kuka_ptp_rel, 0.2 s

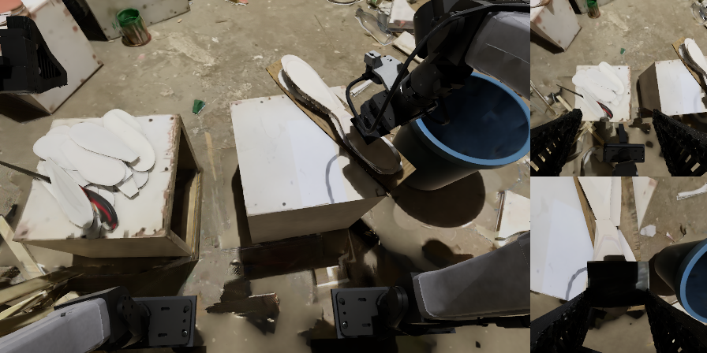R joints -4 98 74 -57 -5 -30, 342 -241 93, 16 8 -98, 43 -90 0, 68. L joints 13 76 98 -84 7 10, 274 274 307, 47 -1 -88, 1 -100 2, 94. Camera 43 7 545, 39 -3 -92, -4 -100 2

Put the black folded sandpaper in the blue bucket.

R: PTP_REL {A1 -3.67, A2 1.61, A3 1.33, A4 0.69, A5 0.02, A6 1.69}
R: GRIP(63.3)
